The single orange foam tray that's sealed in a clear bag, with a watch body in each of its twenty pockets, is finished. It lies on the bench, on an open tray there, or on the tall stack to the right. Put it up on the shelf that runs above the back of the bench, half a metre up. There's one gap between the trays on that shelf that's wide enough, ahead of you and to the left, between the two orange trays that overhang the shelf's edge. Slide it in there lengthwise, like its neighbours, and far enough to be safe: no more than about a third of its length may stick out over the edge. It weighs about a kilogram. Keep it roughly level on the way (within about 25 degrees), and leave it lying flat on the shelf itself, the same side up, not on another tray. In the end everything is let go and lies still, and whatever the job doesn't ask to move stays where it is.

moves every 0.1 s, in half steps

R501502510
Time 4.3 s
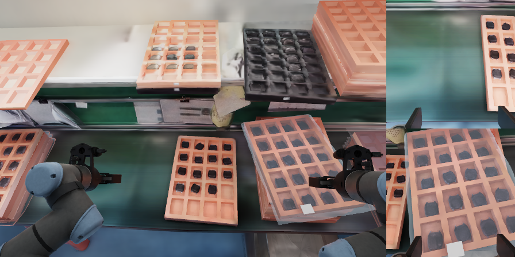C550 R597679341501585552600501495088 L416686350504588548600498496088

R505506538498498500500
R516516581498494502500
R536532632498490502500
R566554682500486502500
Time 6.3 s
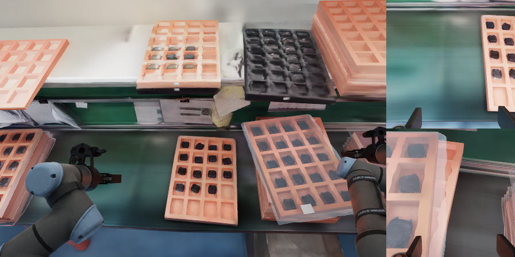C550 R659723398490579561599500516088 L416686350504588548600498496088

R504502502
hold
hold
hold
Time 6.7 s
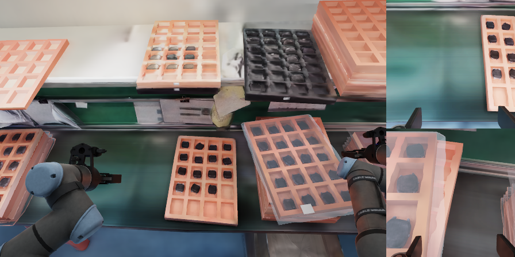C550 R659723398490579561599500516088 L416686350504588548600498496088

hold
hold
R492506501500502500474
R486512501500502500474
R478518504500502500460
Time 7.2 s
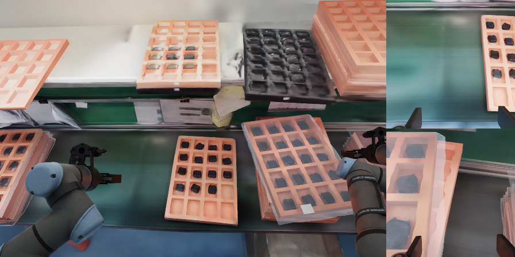C550 R659724398491579561599500515082 L416686350504588548600498496088

R474524504498500500460
R472526504498500500460
R472528504500500500460
R474534502500500500460
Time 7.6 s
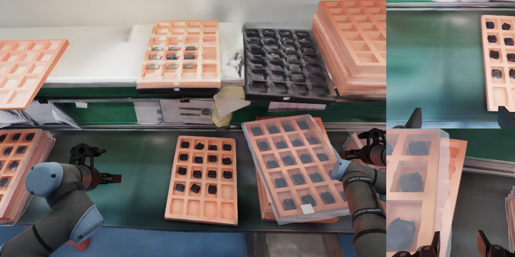C550 R656727399491579561599500515044 L416686350504588548600498496088

R474538502500500500460
R478544500500500500460
R482546499498500500473
R482546497498500500484
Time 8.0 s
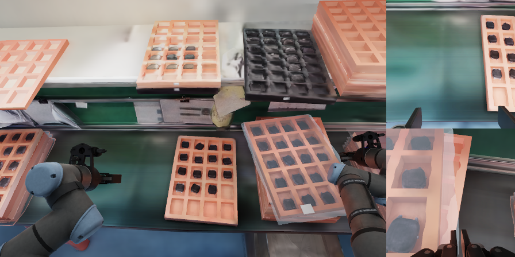C550 R653730399491578561599500515009 L416686350504588548600498496088

R480546498498500500491
R470536496
R462526495
R465516495
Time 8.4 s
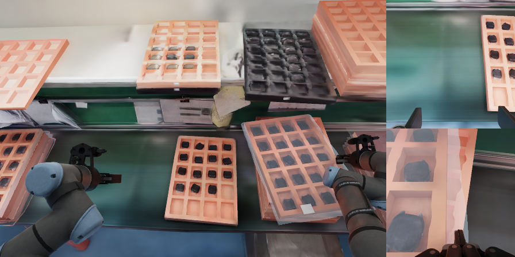C550 R650735399491579561599500515000 L416686350504588548600498496088

R462508495
R458504495
R462502495
R460502495
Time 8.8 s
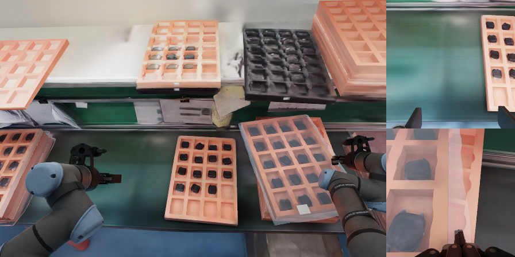C550 R646736398491579561599500515000 L416686350504588548600498496088

R456502495
R462500495
R458500495
R455500493
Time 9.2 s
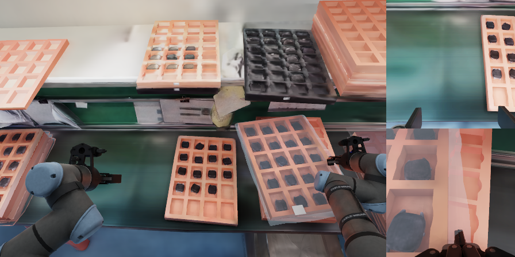C550 R642736398491579561599500515000 L416686350504588548600498496088

R462500495
R460500495
R458500495
R465500495
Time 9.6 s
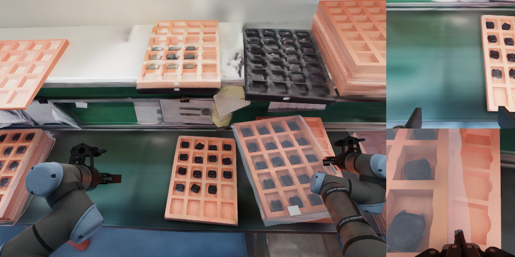C550 R637736398491579561599500515000 L416686350504588548600498496088

R477476492
R489452489
R492418479500498500500
R494390470
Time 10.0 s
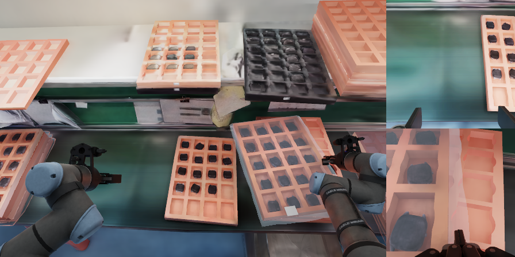C550 R635733397491579561599500515000 L416686350504588548600498496088

R480376447504492496514
R466372424505488492512
R451376403509482489523
R438382390509480487523
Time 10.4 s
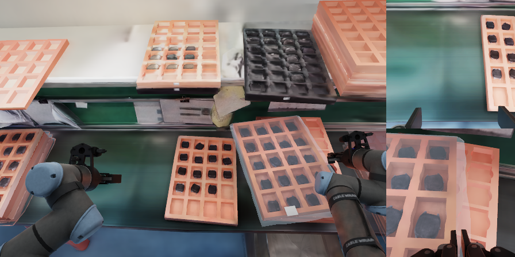C550 R632716389490578562598497519011 L416686350504588548600498496088

R429388381509478485525
R427390377509476485521
R424392373509476485526
R424394373509476485522
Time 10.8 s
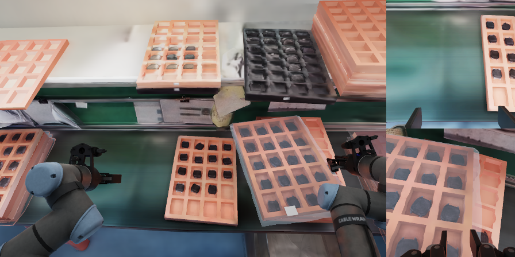C550 R623702375489576564595490528033 L416686350504588548600498496088

R424394373511476483526
R424394373511476483522
R424394371511476483525
R424394371509476483522
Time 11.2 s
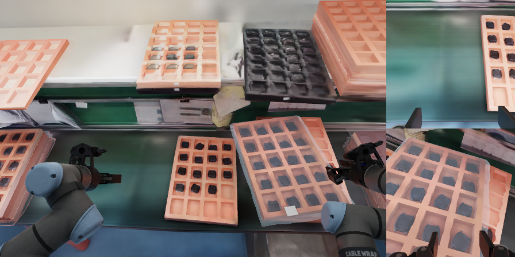C550 R615690361488574566592483536053 L416686350504588548600498496088

R424396371509476485525
R424396373509476485522
R427396377509478485524
R431400383509478485520
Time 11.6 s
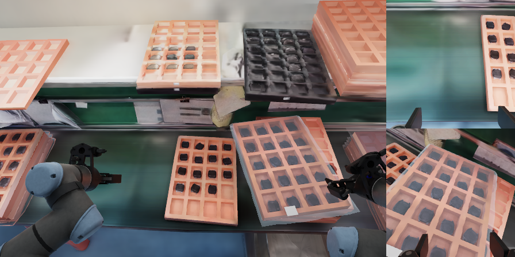C550 R605676345485572568586475545077 L416686350504588548600498496088

R449426412507484489513
R467450440505490492510
R481472465504494496500
R491486481
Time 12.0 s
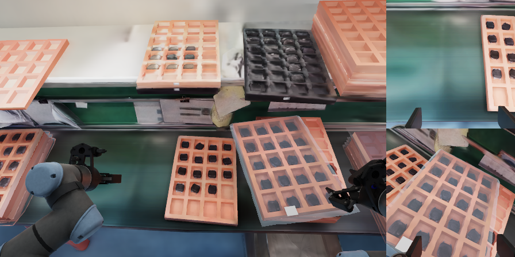C550 R600669337485571569582471549088 L416686350504588548600498496088

R495494490
R498498494
hold
hold
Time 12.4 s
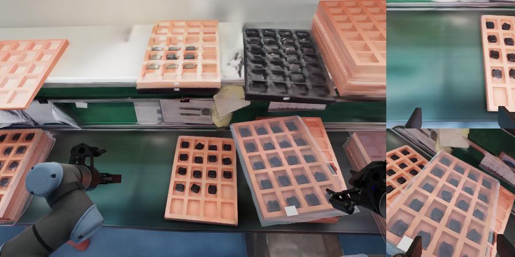C550 R600668335484570569582470549088 L416686350504588548600498496088

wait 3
L506502502500502498500
L523508506500508494500
L547516513499516486500
L582526520498526474500
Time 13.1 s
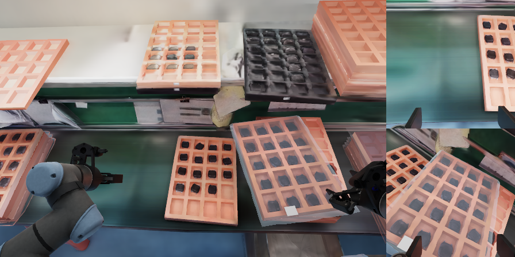C550 R600668335484571569582470549088 L418686350508588548600495493088

L616534525495536464500
L653538529496546452500
L685538528496552440500
L712530524495558430500
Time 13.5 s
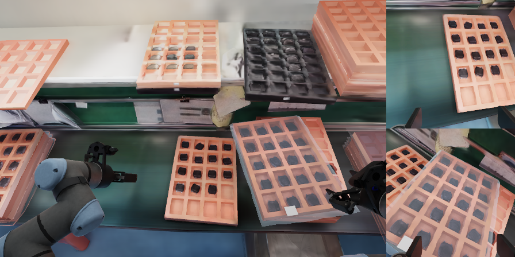C550 R600668335484571569582470549088 L435691354531585543594477476088

L734518517494560420500
L749504507493560412500
L755486501493556406500
L755470499493548400500
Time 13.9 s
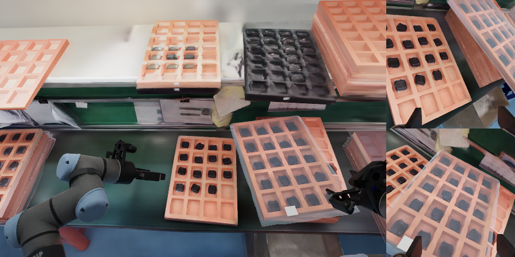C550 R600668335484571569582470549088 L464692355568568528572447455088

L747456500490540396500
L733446505486528395500
L716444514480518397500
L697450529475506402500
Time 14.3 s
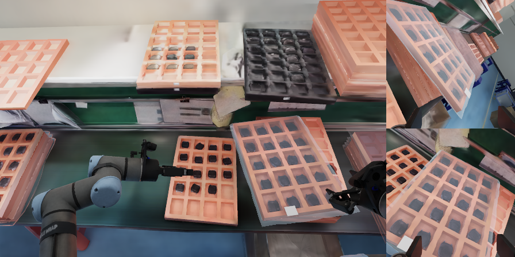C550 R600668335484571569582470549088 L490687355592537514539423450088

L678466545469494410500
L659490558464482420500
L646520569459472433500
L632552576456464447500
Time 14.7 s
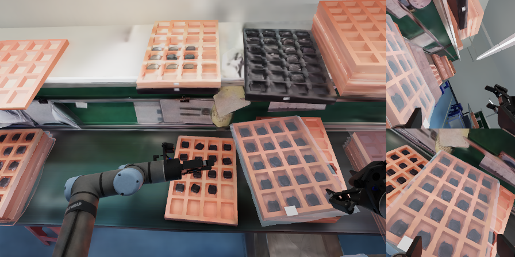C550 R600668335484571569582470549088 L512682360599502514508408461088

L620588577453460463500
L610622572450456480500
L599650563451456494500
L590672547452458506500
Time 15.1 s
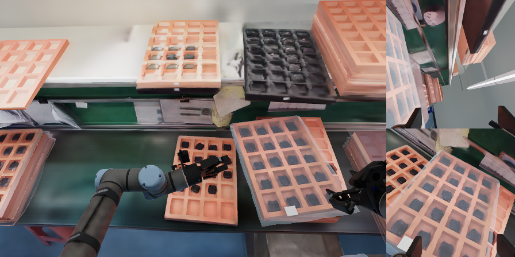C550 R600668335484571569582470549088 L528695371594492533498402483088

L579684532455462515500
L565690515460466523500
L552684502464470527500
L541672491468474528500
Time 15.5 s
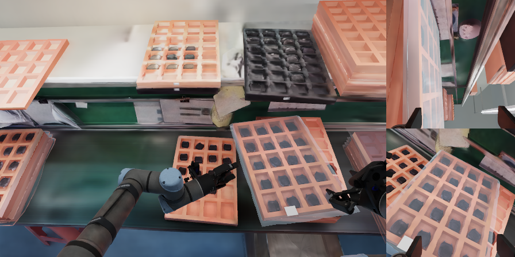C550 R600668335484571569582470549088 L536716374588506547507400500088

L531650486474480528500
L521624482480484526500
L513590485485490519500
L507560489491494513500
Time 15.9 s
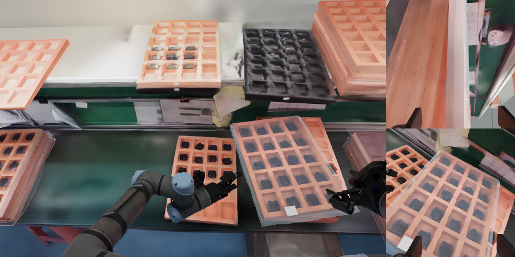C550 R600668335484571569582470549088 L539731372583519552516402510088

L504536494495496508500
L502520496
L502510498
L500506498
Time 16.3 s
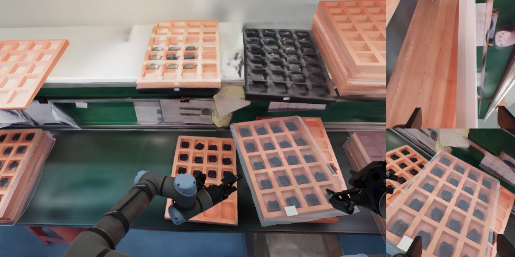C550 R600668335484571569582470549088 L540734371582522553519403512088

L500504498
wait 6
L504500504502496496500
L509498507506492494500
L513498511507486489500
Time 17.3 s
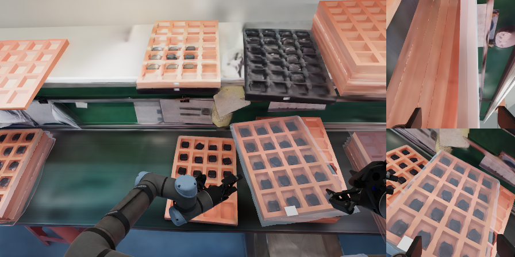C550 R600668335484571569582470549088 L540735371581522554518402512088

L515498513509484489500
L515498513511482487495
L515498513511480487495
L515498513511480487494
